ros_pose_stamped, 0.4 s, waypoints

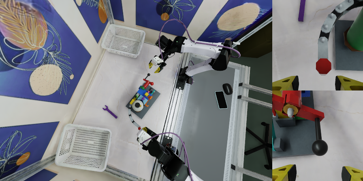R 277 -226 169, 36 71 -61, 90 -45 2, 43. L 229 212 199, 66 -25 -70, -31 -95 5, 37. Camera 293 115 847, 8 -22 -97, -95 -31 -1
right_pose: {position: {x: 0.2769, y: -0.2259, z: 0.1688}, orientation: {x: -0.760, y: -0.475, z: -0.381, w: 0.227}}
right_gripper: {position: 0.0434}
left_pose: {position: {x: 0.2291, y: 0.2121, z: 0.1989}, orientation: {x: 0.913, y: -0.136, z: 0.376, w: 0.082}}
left_gripper: {position: 0.0371}

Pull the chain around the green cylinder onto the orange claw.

right_pose: {position: {x: 0.2767, y: -0.2260, z: 0.1687}, orientation: {x: -0.760, y: -0.475, z: -0.381, w: 0.227}}
right_gripper: {position: 0.0444}
left_pose: {position: {x: 0.2408, y: 0.2000, z: 0.1868}, orientation: {x: 0.910, y: -0.142, z: 0.376, w: 0.104}}
left_gripper: {position: 0.0362}
